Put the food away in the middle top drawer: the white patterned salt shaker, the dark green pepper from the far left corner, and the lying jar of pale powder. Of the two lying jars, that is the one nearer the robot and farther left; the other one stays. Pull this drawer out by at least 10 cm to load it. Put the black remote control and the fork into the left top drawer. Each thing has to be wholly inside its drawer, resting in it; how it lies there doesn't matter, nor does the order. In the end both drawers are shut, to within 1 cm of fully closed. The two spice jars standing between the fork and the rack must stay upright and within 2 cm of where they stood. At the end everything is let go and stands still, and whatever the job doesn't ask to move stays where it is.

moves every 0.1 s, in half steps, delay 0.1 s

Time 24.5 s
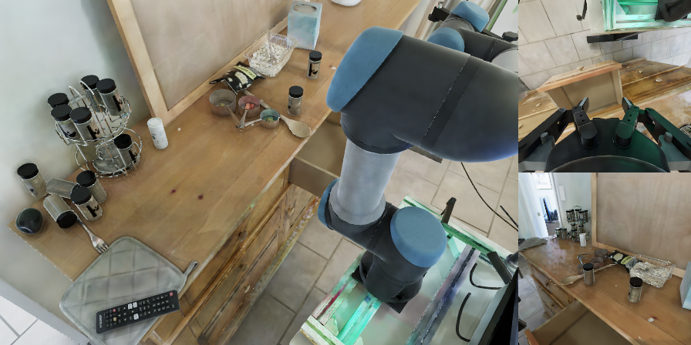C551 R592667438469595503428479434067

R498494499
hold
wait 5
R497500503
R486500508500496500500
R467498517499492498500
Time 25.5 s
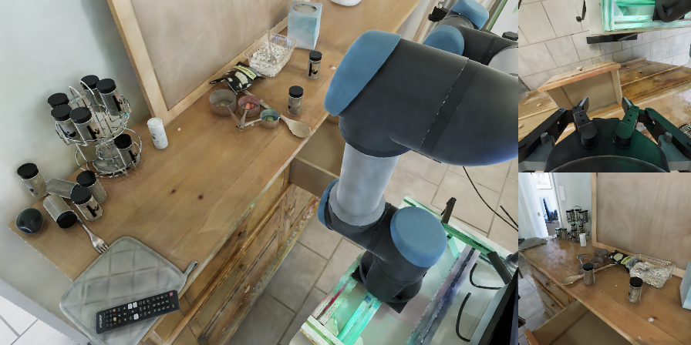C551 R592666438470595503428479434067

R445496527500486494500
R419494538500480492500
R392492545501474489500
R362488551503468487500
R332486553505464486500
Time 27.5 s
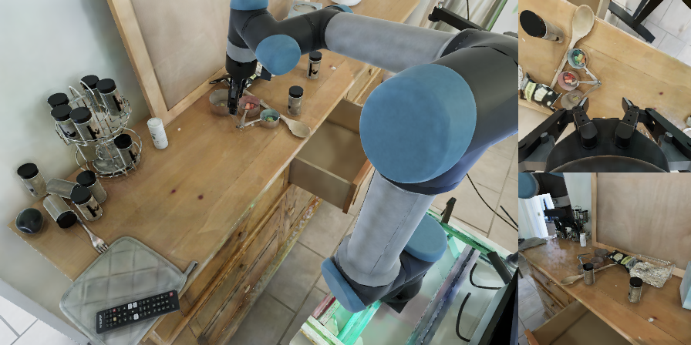C551 R482657432485599507484505401067

R288486324514466505500
R334490356510472506500
R327490329510470508500
R330490311510470508500
R369492346508478506500
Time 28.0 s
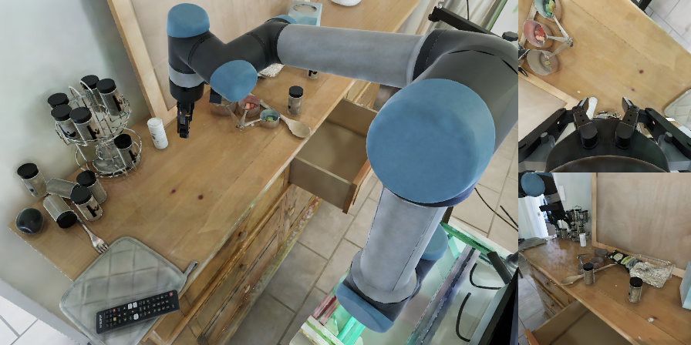C551 R451655406481597511501512401067

R370492329508476508500
R379492323508476508500
R385492315506476509500
R397492322506478509500
R418494346504482507500
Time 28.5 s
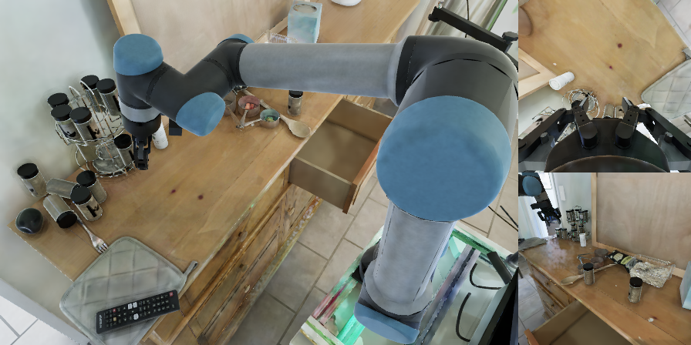C551 R431653380475596513513516402067

R442498383503486505500
R464500425501492504500
R478502456
R488502478
R494504491
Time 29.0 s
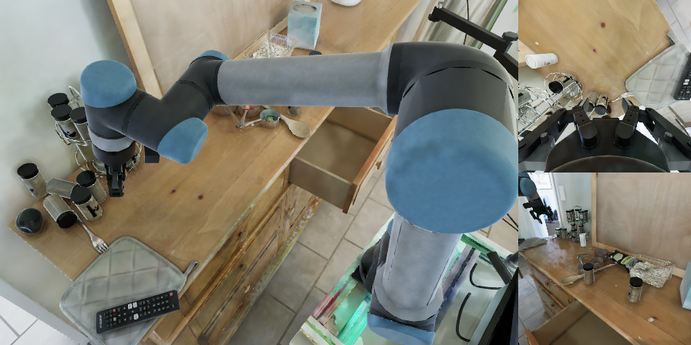C551 R425652366472595512518518403067

R497504497
R498504499
R498504501
hold
hold
hold
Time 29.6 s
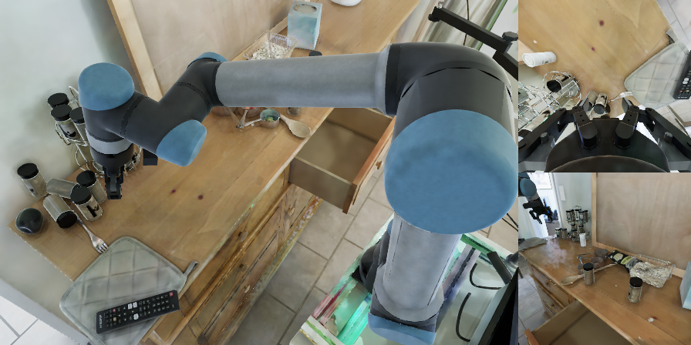C551 R424652365472595512518518403067

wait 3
R484502502502498501500
R437514504507494504500
R371536505513488511500
R302564501521480515500
R247594488526476522500
R290582487521480517500
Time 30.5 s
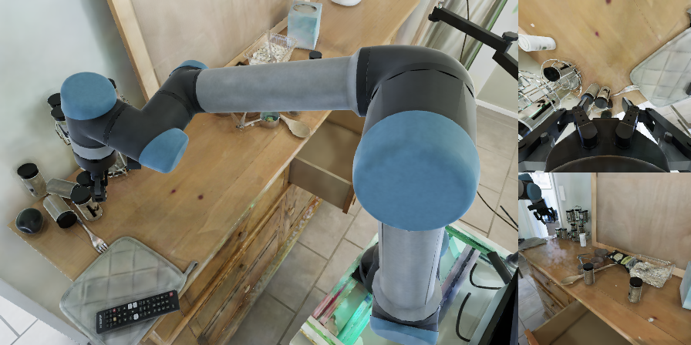C551 R407657366467593516523524406067

R280604473524478519500
R287616461522478519500
R300624454522480519500
R337608454519484518500
R389580465514488513500
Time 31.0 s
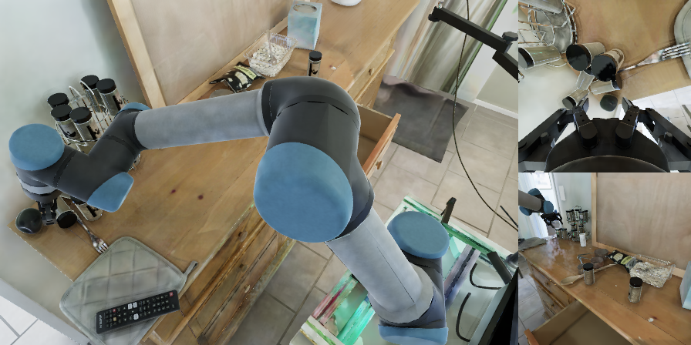C551 R374674361455587522529538412067

R436550476508492508500
R467528486505496503500
R484514494
R493506496
R498504499
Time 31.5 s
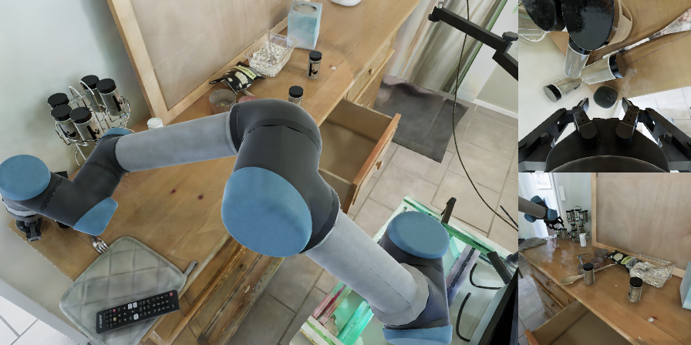C551 R366679359452584524531542414067

hold
hold
hold
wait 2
R495510503500500500512
R489518507500500500512
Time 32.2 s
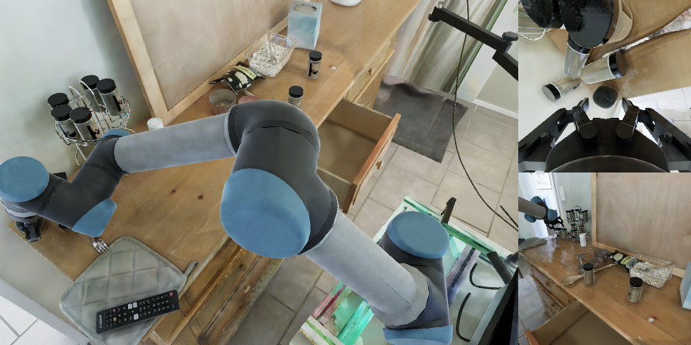C551 R366680358452584524531542415067

R487520507500500500512
R484526510500500500512
R480528511
R479530514
R479530514
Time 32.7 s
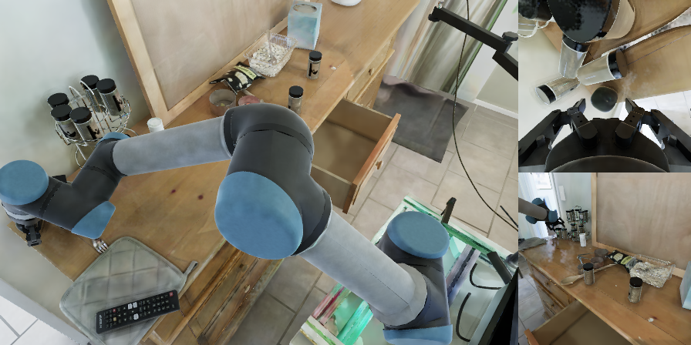C551 R364684359452585524531542415079

R481530513
R485522512
R490514511
R494506508499500502460
R496502507499500502460
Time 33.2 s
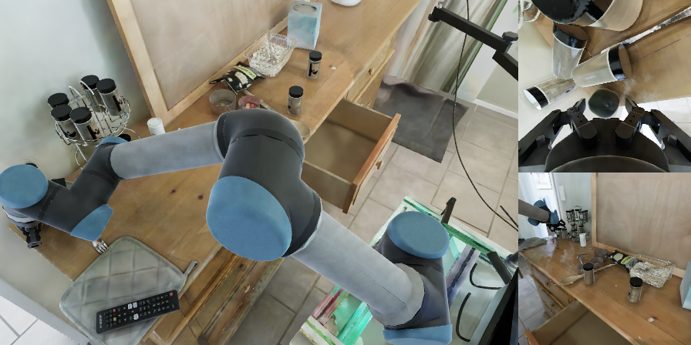C551 R362687360452585524532542415079

R498500507499500502460
R498500507
R500502506500502500460
R501502504500502500460
R501502502500502500460
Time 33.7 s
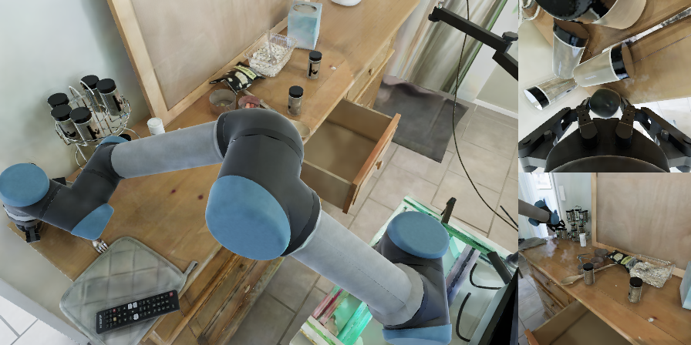C551 R361687361451584524531542415057

R501502502500500500460
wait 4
R501490498
R499478496
R498466494
R498456494
R496444493
R494438493
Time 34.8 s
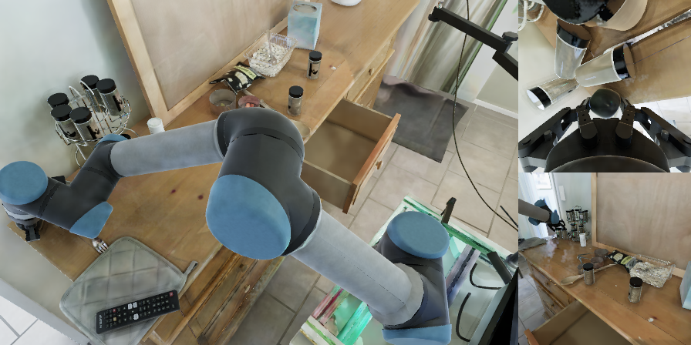C551 R362686361452585524531541414057

R494446493
R494456493
R496464493
R496472493
R496476493
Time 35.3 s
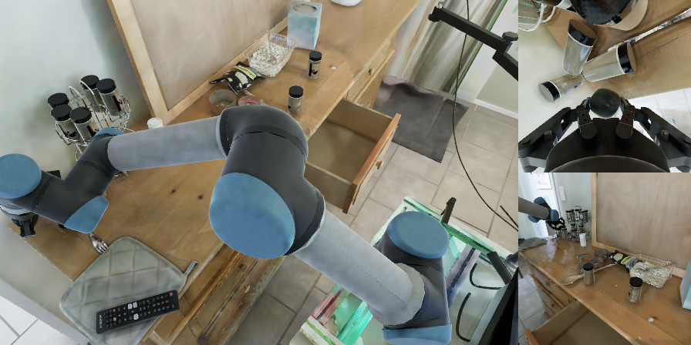C551 R361681361452585523531541415057

R497484495
R499492496
hold
hold
R501504502
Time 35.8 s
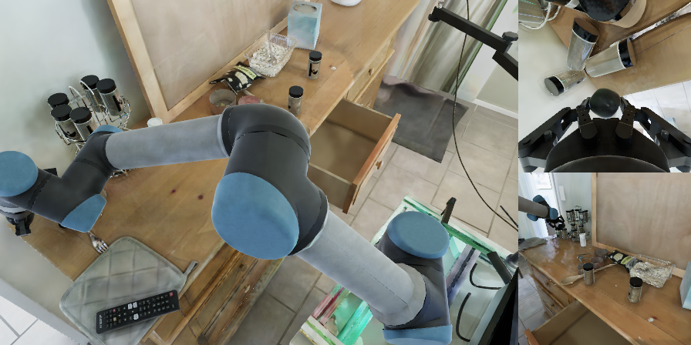C551 R361678360451584524531542415057

R501506502
R501506502
R501506502
R501506502
R501506502
R501506502
R501506502
R513494509499502498490
R549458528495508497490
R601412552489514497490
R664364573482522496490
R645378563483520498490
R689360564479524497490
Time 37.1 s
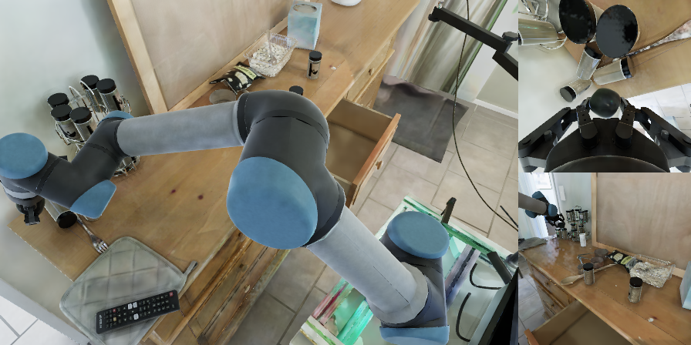C551 R373668366454586522526537411057

R720360558477528498490
R683388543481522499490
R701394534481524499490
R692412522483522498490
R665430514485520500490
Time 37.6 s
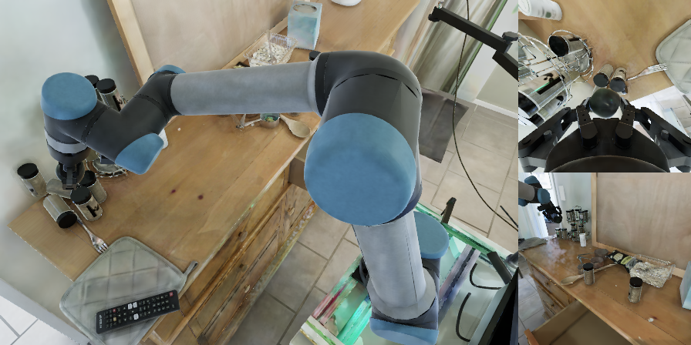C551 R399652373457588519517528406057

R620452508490514501490
R575470503494510500490
R542482501496506501490
R521488501
R510492499
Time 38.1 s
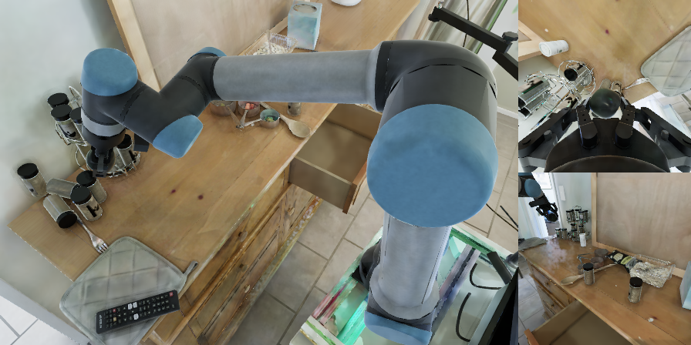C551 R416646375459590518510523403057

R506492498
R504494499
R502496499
hold
hold
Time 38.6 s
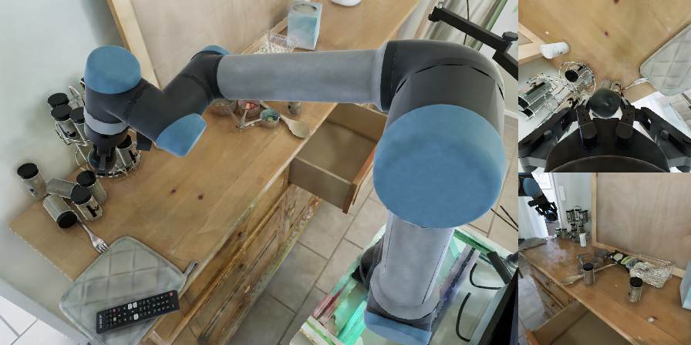C551 R417645375459589517509523403057

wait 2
R504502509
R522506536499502496490
R551514576498508492490
R588522624497514488490
R631530668496520485490
R677538702493524481490
